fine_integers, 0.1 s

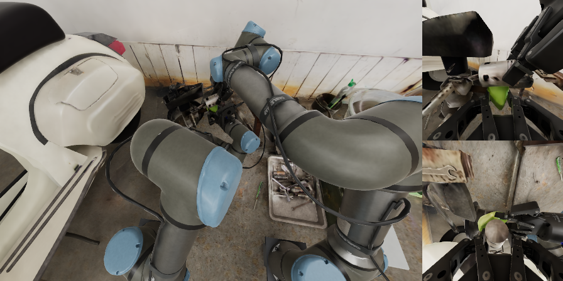R 635 68 432, -23 43 -87, -88 -48 0, 54. L 618 78 375, 78 56 -26, 59 -81 4, 42. Camera 101 -3 953, 49 11 -86, 13 -99 -5
63454,6774,43234,-24155,14401,6337,5394,61787,7801,37505,-21332,-7341,-16482,4153

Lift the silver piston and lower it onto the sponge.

63463,6754,42832,-23954,14278,6646,1476,61803,7810,37497,-21320,-7323,-16497,206
